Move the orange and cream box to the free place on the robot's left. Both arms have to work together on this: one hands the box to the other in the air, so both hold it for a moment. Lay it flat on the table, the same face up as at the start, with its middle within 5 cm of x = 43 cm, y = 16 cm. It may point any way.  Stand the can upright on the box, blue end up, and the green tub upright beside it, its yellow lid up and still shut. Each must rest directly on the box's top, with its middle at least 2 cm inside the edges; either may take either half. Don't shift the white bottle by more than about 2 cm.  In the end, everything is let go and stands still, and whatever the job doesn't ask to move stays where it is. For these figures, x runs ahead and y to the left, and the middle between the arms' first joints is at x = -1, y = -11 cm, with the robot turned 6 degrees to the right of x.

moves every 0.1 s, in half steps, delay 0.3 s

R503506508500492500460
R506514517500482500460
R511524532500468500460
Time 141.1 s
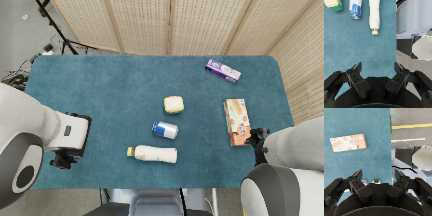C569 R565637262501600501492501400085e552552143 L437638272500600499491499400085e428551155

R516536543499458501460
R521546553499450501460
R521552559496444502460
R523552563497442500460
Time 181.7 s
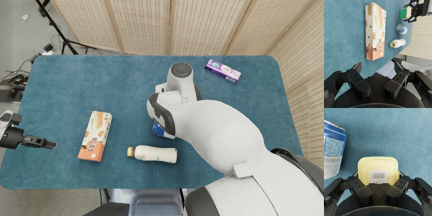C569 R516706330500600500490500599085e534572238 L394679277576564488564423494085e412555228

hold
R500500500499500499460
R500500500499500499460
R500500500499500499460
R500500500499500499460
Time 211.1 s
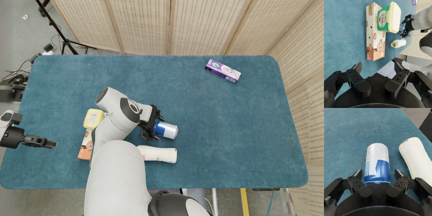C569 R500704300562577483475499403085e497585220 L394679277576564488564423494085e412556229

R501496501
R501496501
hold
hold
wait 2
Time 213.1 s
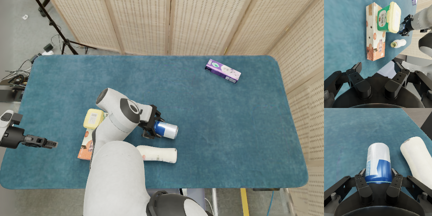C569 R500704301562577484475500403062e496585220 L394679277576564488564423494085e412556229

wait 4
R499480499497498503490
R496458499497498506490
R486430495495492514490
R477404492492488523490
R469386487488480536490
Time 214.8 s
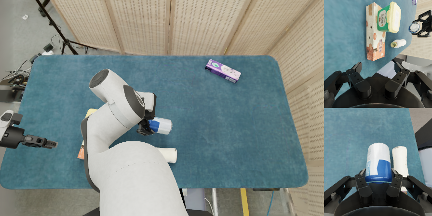C569 R490679299538591485494487401062e512565213 L394679277576564488564423494085e412556229

R400478468484470554490
R427482478490478540490
R426482479491478541490
R420480479488476544490
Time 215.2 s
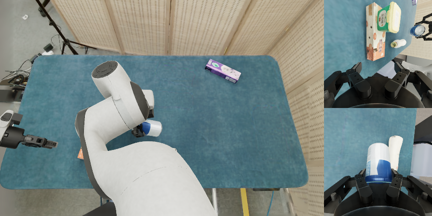C569 R479674295517597481511479403062e519559212 L394679277576564488564423494085e412556229

R436480486491482538490
R429476485491480541490
R418474485491478544490
R432474490492482537490
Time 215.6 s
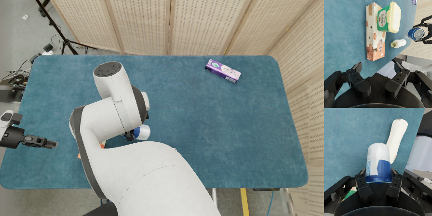C569 R468674291501597476524476406062e520559212 L394679277576564488564423494085e412556229

R425472489492480540490
R413470489491478544490
R426472496494482538490
R419474497492480540490
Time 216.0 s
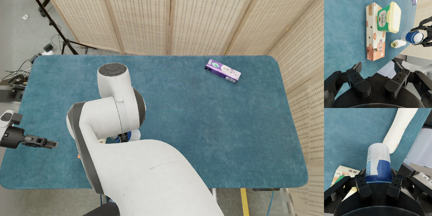C569 R459674287488595471535476409062e521559213 L394679277576564488564423494085e412556229

R409476496491478544490
R424480502494482535490
R416482498491480538490
R409482493488476544490
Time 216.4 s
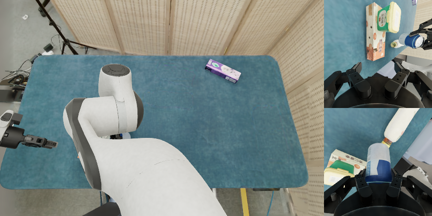C569 R450672283475590465546479413062e521560214 L394679277576564488564423494085e412556229

R394484490487472551490
R388488490486472555490
R391496492486472553490
R401498496487476548490
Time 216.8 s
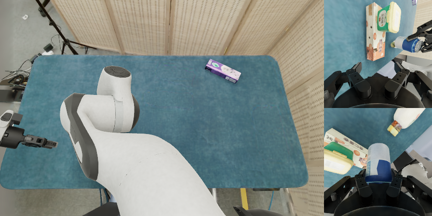C569 R439672280464584459556484419062e519562218 L394679277576564488564423494085e412556229

R425494506492482537490
R441496510495486531490
R451496511495488528490
R461498512495490523490
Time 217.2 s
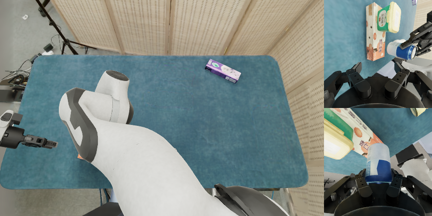C569 R427675276453572449567492426062e516568223 L394679277576564488564423494085e412556229

R468500513496494518490
R473496516497496514490
R475492515497496514490
R475490515499496516490
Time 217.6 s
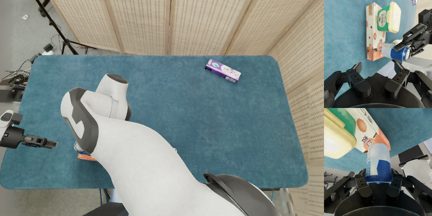C569 R423678275450568446571495429062e514572227 L394679277576564488564423494085e412556229

R475490515500498514490
R476496516499498513490
R476502516499498513490
R478504515499498513490
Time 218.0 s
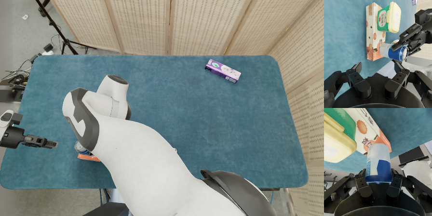C569 R423680275450567445571495430062e514574228 L394679277576564488564423494085e412556229

R478506515499498513490
R476506513499498513490
R476506513500498511490
R476506513500498511490
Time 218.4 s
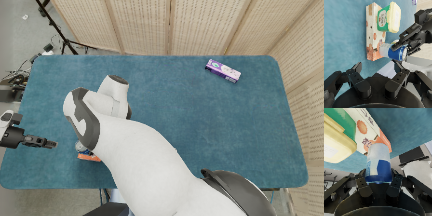C569 R423680275450567445571496430062e514574228 L394679277576564488564423494085e412556229

R476506513500498511490
R476506513500498511490
R479506513502498510490
R480506512500498508490
R485506510500498506490
